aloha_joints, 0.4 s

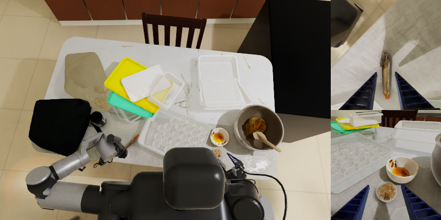R joints 59 -25 -7 -121 46 -39 -29, 175 -266 86, 86 40 -31, 42 -91 0, 65. L joints -16 84 -41 -130 60 60 -97, 241 280 23, 8 -8 -99, 74 67 0, 37. Camera 65 44 1204, 32 -1 -95, -2 -100 0
[-0.277, 1.464, -0.709, -2.276, 1.047, 1.040, -1.694, 0.36, 1.037, -0.429, -0.130, -2.118, 0.804, -0.675, -0.499, 0.63]

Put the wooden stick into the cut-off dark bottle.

[-0.276, 1.435, -0.724, -2.250, 1.030, 1.043, -1.689, 0.17, 1.037, -0.429, -0.130, -2.118, 0.804, -0.675, -0.499, 0.64]
